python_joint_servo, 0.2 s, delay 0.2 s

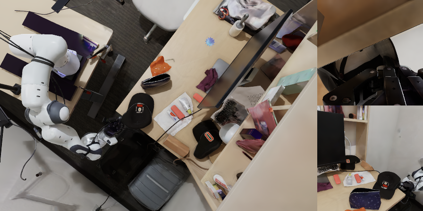R joints -65 86 17 -79 56 68 -123, 460 -153 52, 34 83 43, -87 10 49, 4. Camera 660 -52 1360, -3 5 -100, 90 44 0
arm.servo_j([-1.134, 1.504, 0.299, -1.383, 0.970, 1.189, -2.147])
arm.gripper.move(0.004)

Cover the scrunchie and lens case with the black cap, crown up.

arm.servo_j([-1.108, 1.518, 0.277, -1.344, 0.958, 1.174, -2.152])
arm.gripper.move(0.000)
